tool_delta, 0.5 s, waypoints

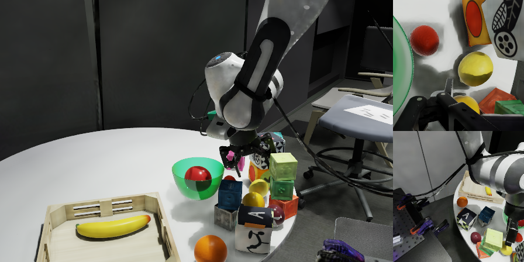R 159 479 961, 32 93 19, 95 -32 -3, 80. Camera 570, 0 35 94, 100 0 0

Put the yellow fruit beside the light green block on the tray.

R499499559500500500499
